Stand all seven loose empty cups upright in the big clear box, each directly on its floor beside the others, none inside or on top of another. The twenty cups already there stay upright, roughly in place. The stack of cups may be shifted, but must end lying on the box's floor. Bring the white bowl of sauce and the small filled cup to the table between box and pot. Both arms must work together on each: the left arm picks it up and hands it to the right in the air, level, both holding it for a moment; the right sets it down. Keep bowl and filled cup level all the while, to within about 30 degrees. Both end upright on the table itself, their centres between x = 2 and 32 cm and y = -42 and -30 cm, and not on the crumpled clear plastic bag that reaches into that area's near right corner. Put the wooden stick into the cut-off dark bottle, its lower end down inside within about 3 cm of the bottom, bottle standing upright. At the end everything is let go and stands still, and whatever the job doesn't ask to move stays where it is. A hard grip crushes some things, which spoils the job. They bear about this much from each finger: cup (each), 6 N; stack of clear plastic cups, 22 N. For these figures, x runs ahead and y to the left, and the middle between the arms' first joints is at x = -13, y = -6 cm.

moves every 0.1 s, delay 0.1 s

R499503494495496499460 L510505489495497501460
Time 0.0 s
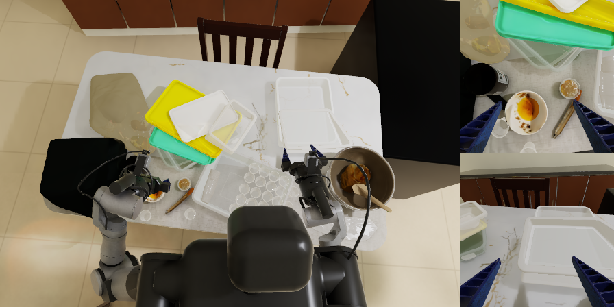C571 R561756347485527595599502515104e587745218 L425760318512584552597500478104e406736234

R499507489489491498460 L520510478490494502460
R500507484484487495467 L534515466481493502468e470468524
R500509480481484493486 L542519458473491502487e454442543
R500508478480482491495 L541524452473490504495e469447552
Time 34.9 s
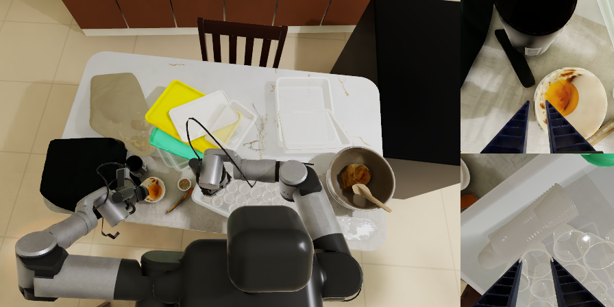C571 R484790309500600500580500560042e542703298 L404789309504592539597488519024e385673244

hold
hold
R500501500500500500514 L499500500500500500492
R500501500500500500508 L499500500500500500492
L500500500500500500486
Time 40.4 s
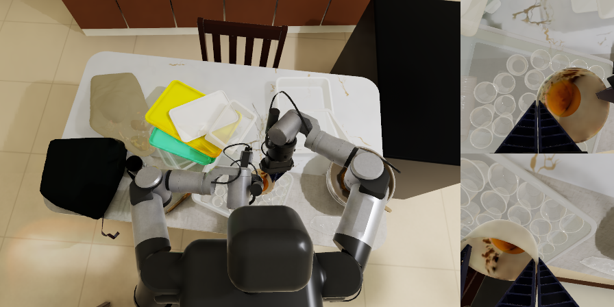C571 R538769314494594468598512516005e587687300 L514769316517592535598488484003e439710296

hold
hold
hold
hold
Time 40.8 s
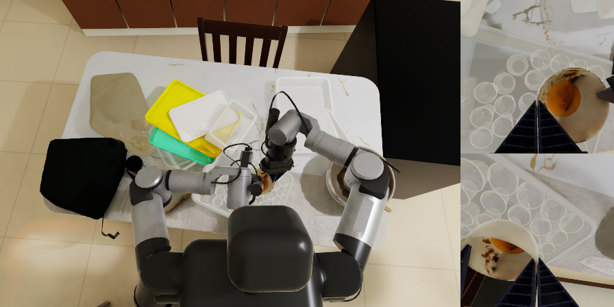C571 R538769314494594468598512516005e587687300 L514769317517592535598488484003e439710296

L500500500500500500519
L500500500500500500519
L499500500500499500513
hold
hold
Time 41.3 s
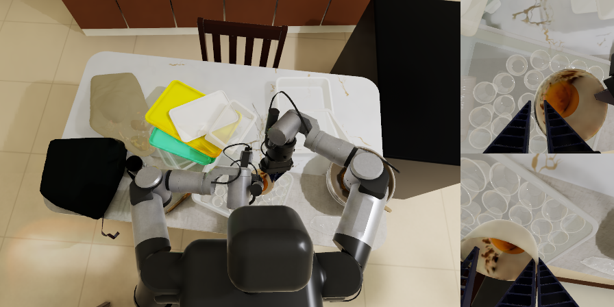C571 R537769314493594468598512516005e586687300 L515769317517592535598487485020e439710296

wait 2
L498488496
L496476493
L476478497499493500500
L455486501498486499500e463480497
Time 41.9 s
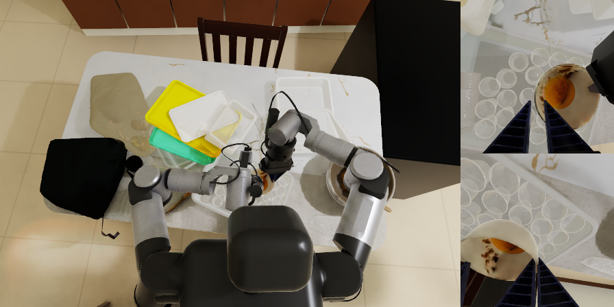C571 R537769314494594468598512516005e586687300 L510763315516592535599487489020e434707295

R509500501500491500495 L444500503498482499500e452482490
R517500502500482500495 L442507505498482499500
R525499503500473500495 L441513503497482499540
R530499503500466500495 L442513504497481499540
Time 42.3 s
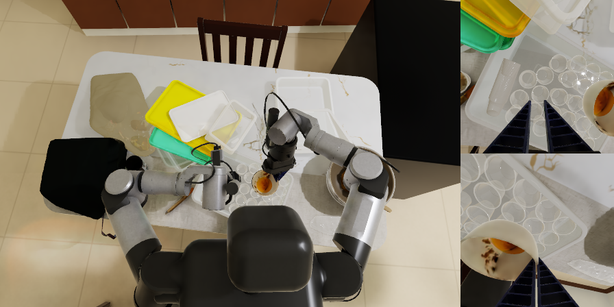C571 R544769315501594467591513540005e586686300 L486764316508593535598485516035e416702289

R532499504500465499495 L442513503497480498534
R533498504500465499495 L441513503497479498514
R534498504500465499495 L445512502497481498505
R533498503500464499495 L449512502498482498500
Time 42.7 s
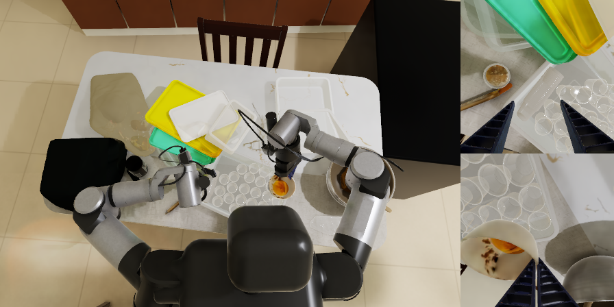C571 R558769318518595473557512581005e588684299 L463769317501594533589484543068e401699276

R533498503500464500495e515484493 L457514500498483498500
R533499503500464500495e518483491 L465516497498484499500
R528506504500469499495 L479516493499488499500
R521512501499474500495 L490516491499492499500
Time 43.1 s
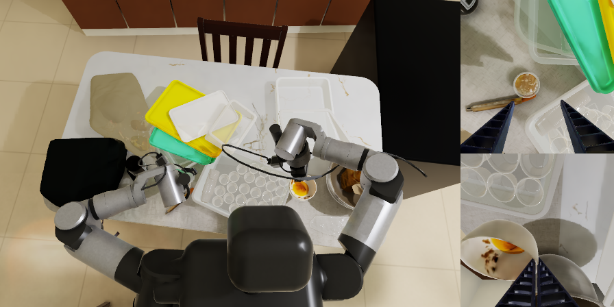C571 R571770320530594486510511599005e594681296 L449775317496595532576482562068e393697267

R512522499499487500495 L497511493499496500500
R506530497 L499504497
R501533498
R501533498
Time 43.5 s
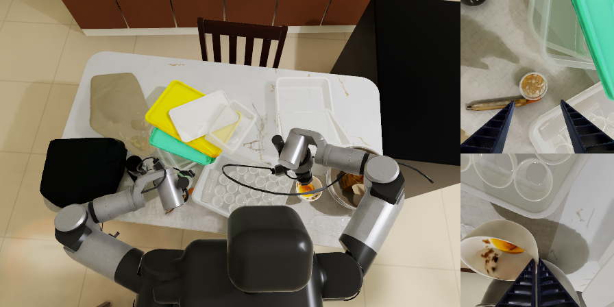C571 R574780321531594489498512599005e596684296 L448777315496595531574482565068e393698266

R500528498
R500523498
R500512499
R500504498
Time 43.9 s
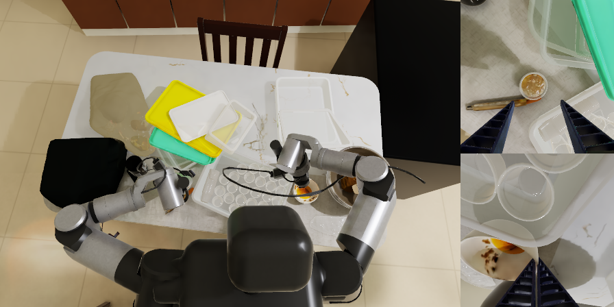C571 R574789320531594489499512599005e594689296 L448777315496595531574483565068e393698266

hold
hold
R500501499500500500515 L499514501
R500501499500500500515 L499527502
R500501499500499500512 L500535502
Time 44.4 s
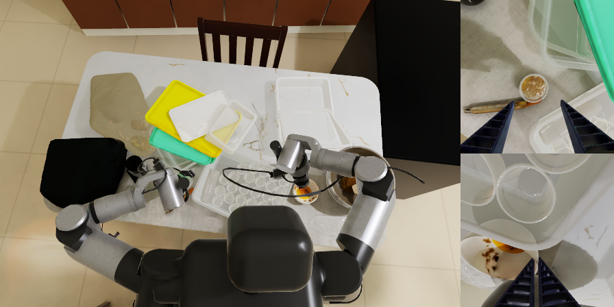C571 R574789320531594489499512599017e594690296 L448783315495595531574482564068e393701266

L499535505
L499529505499500499495
L498523504499500500495
L499512503500499500495
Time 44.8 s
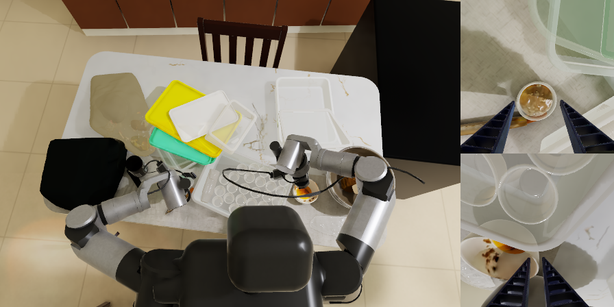C571 R574789320531594489498512599019e594690296 L448794317496595531575483564064e395707265

L500504500500499500495e501507497
L500500501500500500495e500505497
L501500501500500500495
L501500501501500500495
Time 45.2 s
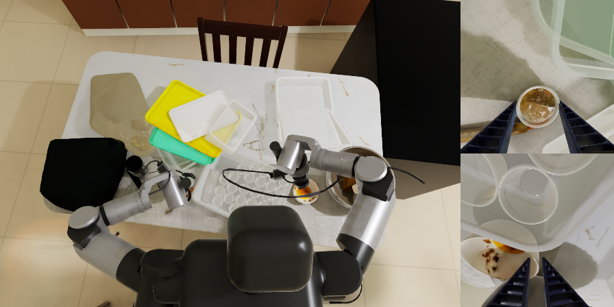C571 R574789320531594489498512599019e594690296 L448795317495595530574483565058e396709265

L500500501501500500495
L501501499500500499495
L500500500500500500495
L499500501500500500495
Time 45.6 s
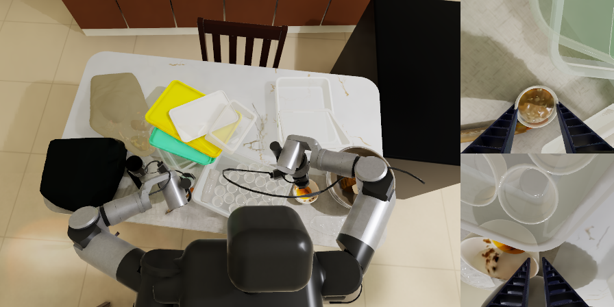C571 R574789320531594489498512599019e594690296 L448795317496595531574483565052e396709265

L500499501500500500495
hold
L500500500500500500509
hold
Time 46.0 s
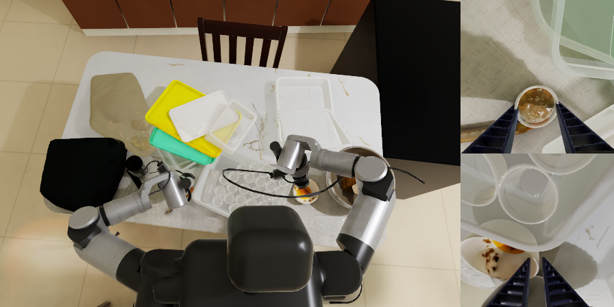C571 R574789320531594489498512599019e594689296 L448795317496595530574483565052e396708265

R495486502 L500486500
R491472503 L500473500
R480455505501500500540 L502454503
R473446502501500500540 L505442501
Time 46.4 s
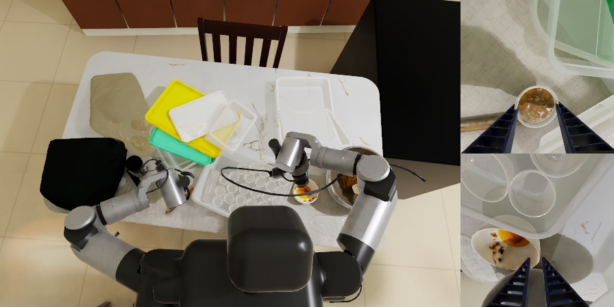C571 R571780320532594488499513599033e595685296 L448785317495596529574484566052e395705266

R473463502502506510538 L524453501502513500500
R479483500503513519519 L542470498502525500500e512503517
R486493498504518522507 L556487493500530499500e521518522
R485495497505518524500 L561496494500532499500
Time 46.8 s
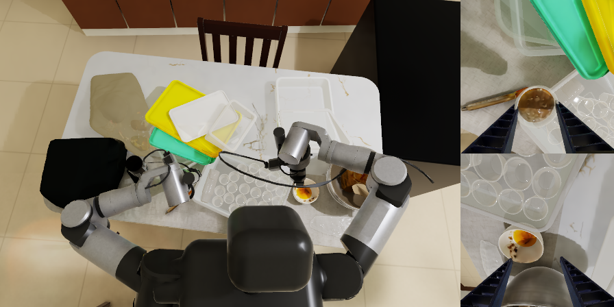C571 R561769320508599489512510599070e601679291 L463771316505595531590482540052e399702273

R485496496507517524500 L562501497500530500500
R484497496508517523500 L561501503500526500500
R483497494509517522500 L557501507500528500500
R484497495510517521500 L552501509500530501500
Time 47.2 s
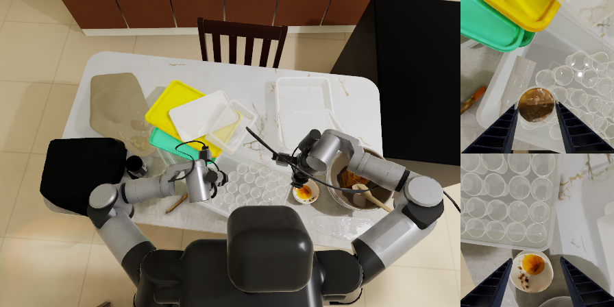C571 R555768319472596504535507593070e616676277 L488771317518595526598482497052e414708285

R484498494511517520500 L552501512500532500500
R484498493512517520500 L553500514500534500500e544504520
R483498491513516519500e516499464 L551500516500532501500e548503518
R484499491514516518500 L551500516499529500500
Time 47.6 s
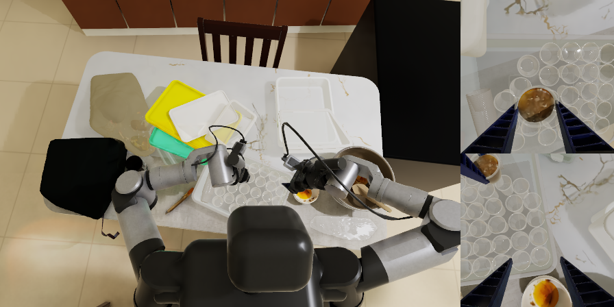C571 R549766319450580532557503582070e625675262 L511771322528595514584483449052e431708294

R481498491515516518500 L543500516500524500500
R480497491517517519500 L535501514500519500500
R476494491521519521500e510560452 L527501511500514500500
R472491490525522524500e504584435 L521501509500511501500
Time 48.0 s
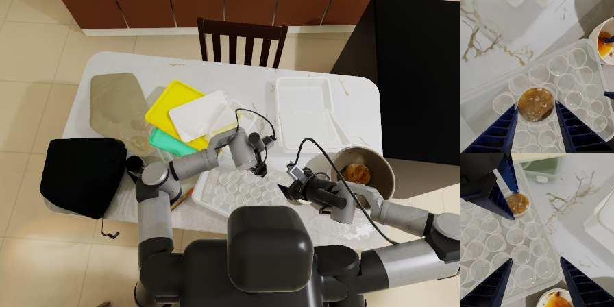C571 R545768317446568550567499574070e629683252 L527771328531595505564482426052e447707298

R476487493526524524500e495592422 L510501504500506501500
R483483497527526523500e484594410 L502500501
R494482500524526520500e476581411
R501485501520524515500e470566417
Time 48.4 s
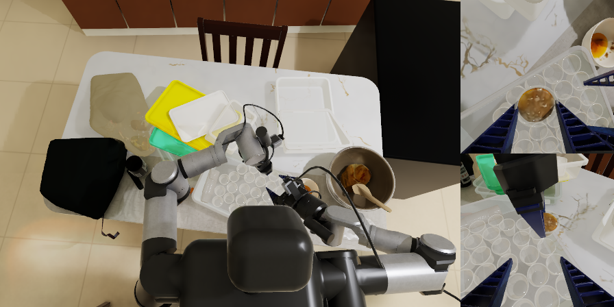C571 R535767314443543570577499564070e628703238 L529771329531595503560483422052e452705299

R507491501512517509500e476541441
R508499499503509504500e488515472
R504501501
hold
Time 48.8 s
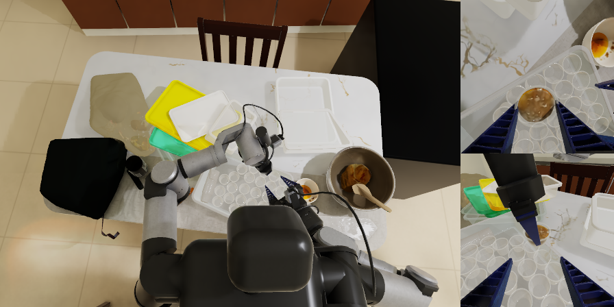C571 R537764314451531581586500552070e622716223 L529771329531595503560483422052e452705299

hold
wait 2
R493504513
R486509525
R481510531
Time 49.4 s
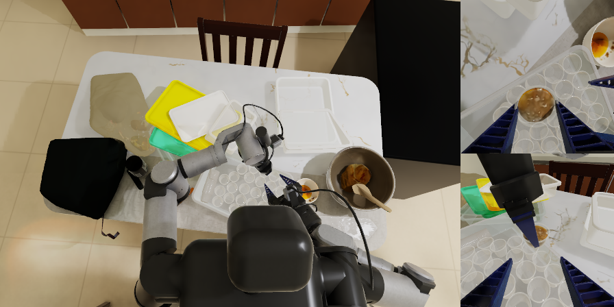C571 R534766319451531582586501551070e620720227 L529771329531595503560483422052e452705299

R481511532
R484508526501499499495
R488507521501500499495
R494504511500500500495
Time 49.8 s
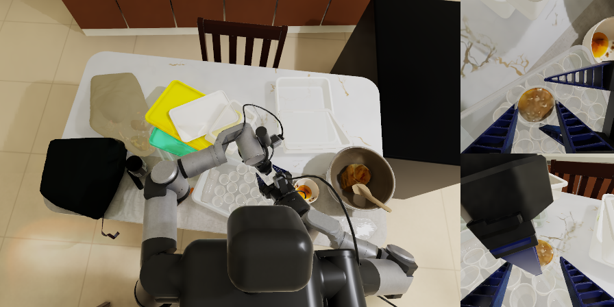C571 R527770330451531582586500551066e616727237 L529771329531595503561483422052e452705299

R498501503500500500495
R500500500500500500495
R500500500500500500495
R500500500500500500495
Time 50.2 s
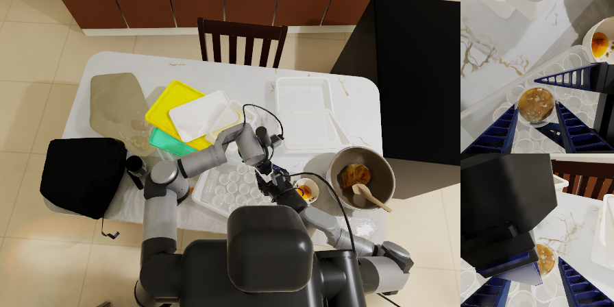C571 R527770331451531582586500551060e615728239 L529771329531595503560483422052e452705299

R500500500500500500495
R500500500500500500495
R500500500500500500495
R500500500500500500495
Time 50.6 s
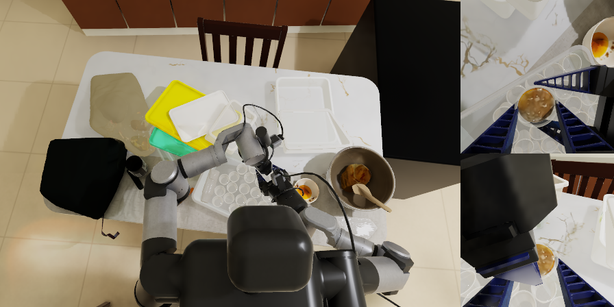C571 R527770331451531582586500551054e615728239 L529771329531595503560483422052e452705299

R500500500500500500495
R500500500500500500495
hold
hold
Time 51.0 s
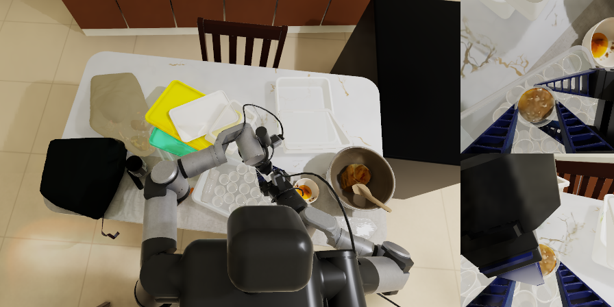C571 R527770331451531582586500551050e615728239 L529771329531595503560483422052e452705299

hold
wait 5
L500501500500500500514
L500501500500500500512
L501500501500500500506
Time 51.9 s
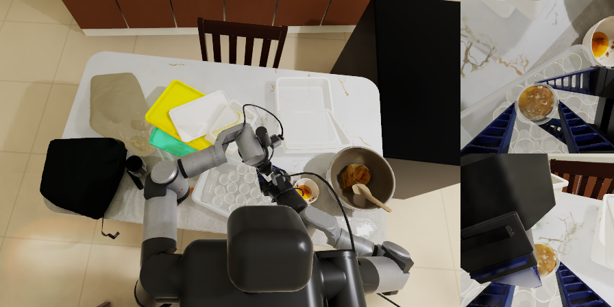C571 R527771331452531582586500551050e615728239 L529771328531595503560483422064e452705299

hold
hold
hold
L497486499
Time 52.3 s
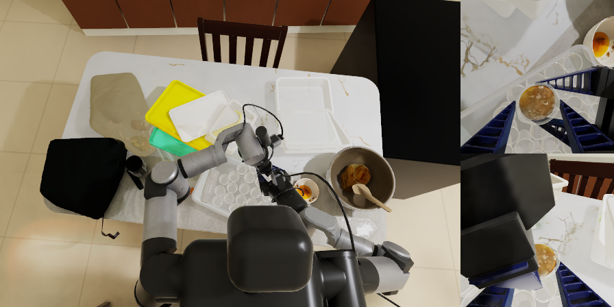C571 R527771331452531582586500551050e615728239 L529772329530595503561483422064e451705299

L493473499
L481474499500487501500
L471483496499475502500
R511501488 L464495492499469503500
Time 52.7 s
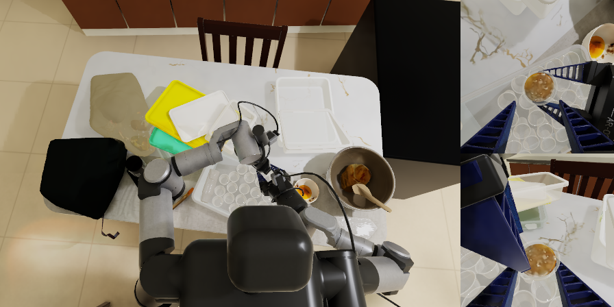C571 R527770331451531582586500551050e616727236 L521763328528596507575483436064e445702299

R522501476500501500500 L462502490499467504500
R536505463499503499500 L461505488497467504500
R542504454499503500500 L461505489497466503500
R547506450498503500500 L460505490497465502500
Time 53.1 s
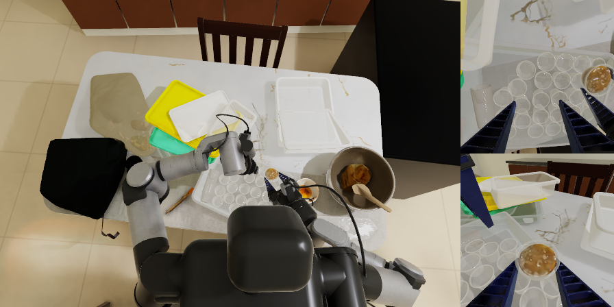C571 R539770317452529583587500550050e614721218 L505764323516598515598486484064e433704296

R548506450499504499500 L460504488496465502500
R549506451499504499500e410491389 L460504487496465502500
R556509450497506498500 L460504487496465501500e471494489
R553511454499506499500e426490452 L461504486495464500495e469490488
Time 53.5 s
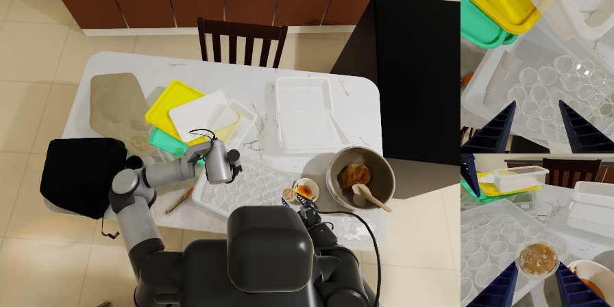C571 R556771298454530584588501548050e597715185 L488766318506599515592489538064e422705292

R547522459499506498500 L462504485495464500495
R527529476499503499500 L463505483496465499495
R513533489 L463504483496465499495
R504533498 L463503482495464498495e467488477
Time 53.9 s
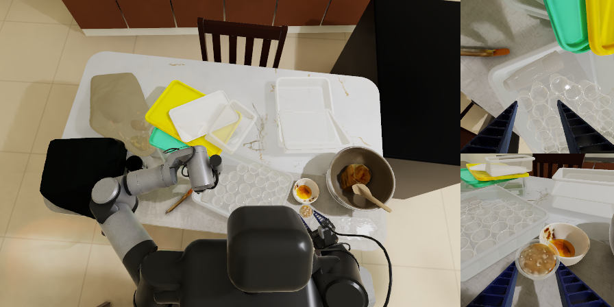C571 R568782287458531585590499544050e581716177 L473768311500600509558492581057e409702284

R502534500e501519512 L463503482496464497495e465484473
R500529501e504515511 L462504482497464497495
R500525500 L464504480497464497495
R501513500500500501516 L463504481498464496495
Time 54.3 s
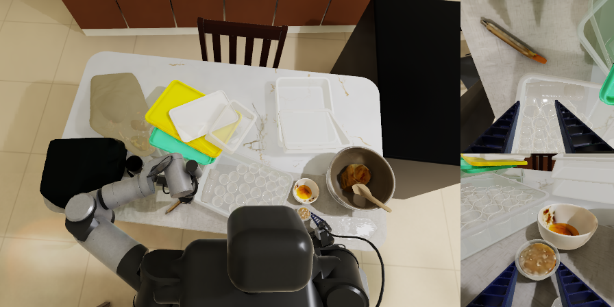C571 R569794287458531585590499544050e580722180 L457769304501600505506495600050e396696270

R500504500500501501516 L464505481498464496495
R503489495500501500510 L466509482498466496495
R506477489e507477487 L469512484499468496495
R508471487e510470485 L473514487500472497495
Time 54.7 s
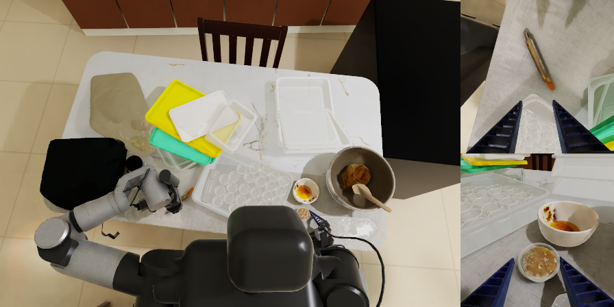C571 R570789285459530586590500543065e580720179 L444773297506600505455499589043e387687255

R505469488 L478514490500477498495
R504473492 L484511492500483498495e496490484
R503479495 L488508495500487499500
R502489498 L494504497500494499500
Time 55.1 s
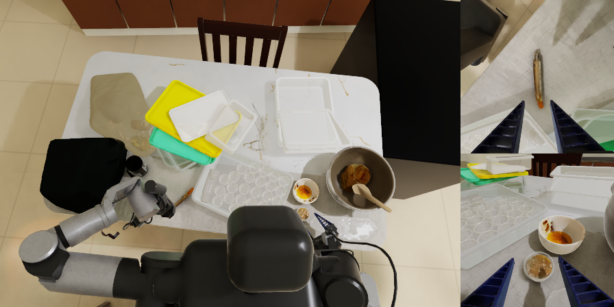C571 R571778282458530586590500544065e582711174 L437777293508599507431500573038e384681247

R502497499 L498501499
R502501499
R502501499
R502501499
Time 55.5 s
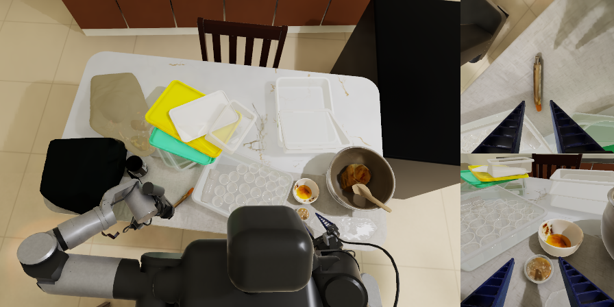C571 R571778282459531586590500544065e583709174 L436778293508599507431500573037e384682246

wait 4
L499510500
L499520499
L500528496
L501532497
L501530498
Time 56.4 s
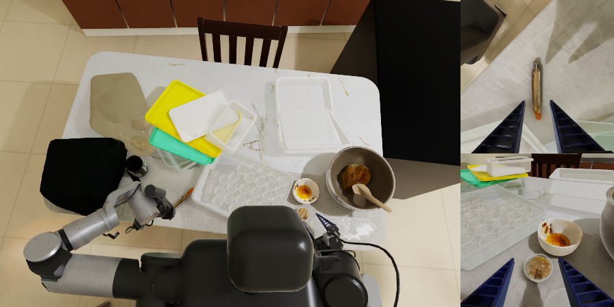C571 R571778282459531586590500544065e583709174 L436788293508599508431499573037e384689246

L500527498
L500522499
L501518498
L500509499500499500492
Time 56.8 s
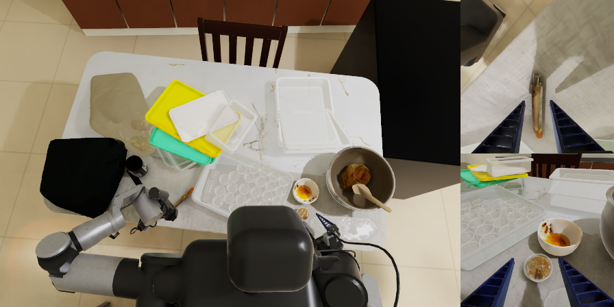C571 R571778282459531586590500544065e583709174 L436797293508599508431500573037e385697246

L500503499499499500492
L500501499499500500484
L500501500500500500484
L500501500500500500485
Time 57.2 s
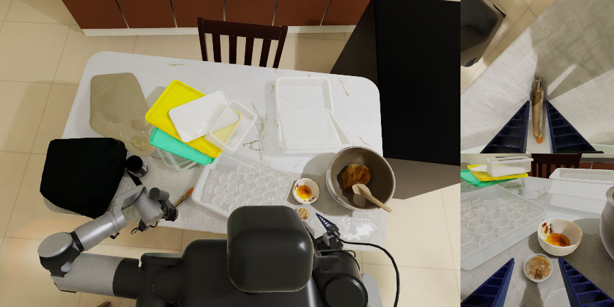C571 R571778282459531586590500544065e583709174 L436797293508599507431500572017e386698246

L500501499500500500488
L501500499500500500490
L501500499500500500490
L500500499500500500494
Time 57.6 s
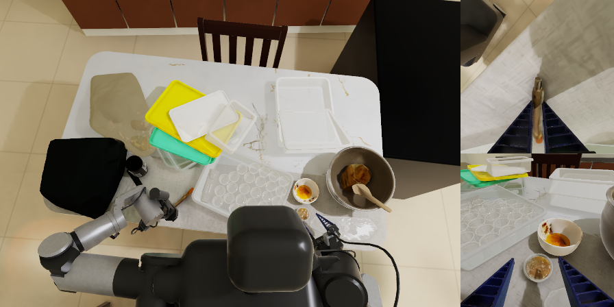C571 R571778282459531586590500544065e583709174 L436797293508599508431500572014e385697245

L494488503500500500494
L487476507500500500494
L478462524498509505490
L474454534494519510490
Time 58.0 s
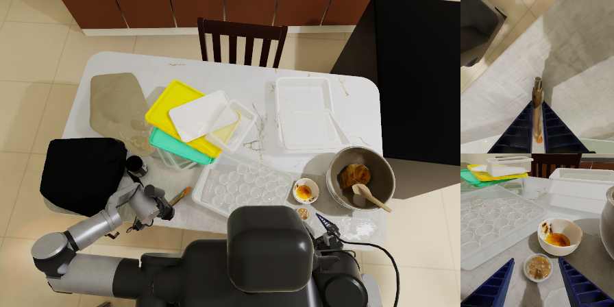C571 R571778282459531586590500544065e583709174 L431790294506600502435502576014e385692248

L471450545495520512490
L474451544496520511490
L474451544497520512490
L474451542497520512490e516498534
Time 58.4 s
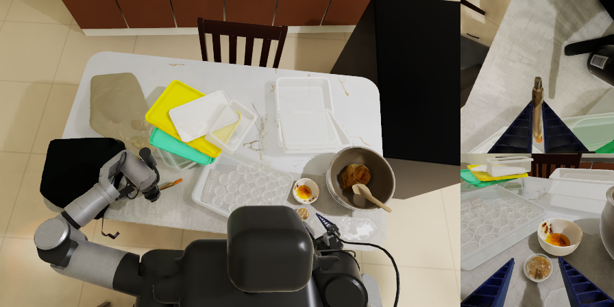C571 R571778282459531586590500544065e583709174 L419770310487599494463501593014e389689260

L475452541498520513490
L474452541499519513490
L473459540499521514490
L471465540500522515490e514480519
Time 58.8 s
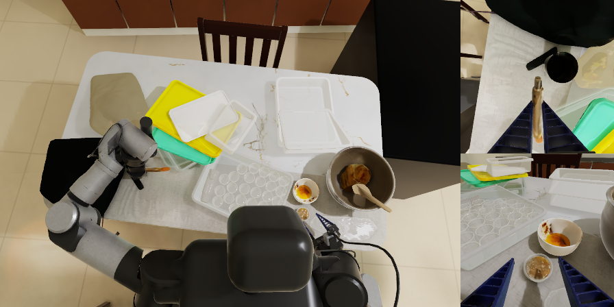C571 R571778282459531586590500544065e583709174 L407751326466594498495500600014e395686271

L481479528502524516490e506481507
L487488518505525517490
L493495511504527516490
L493495510506527516490
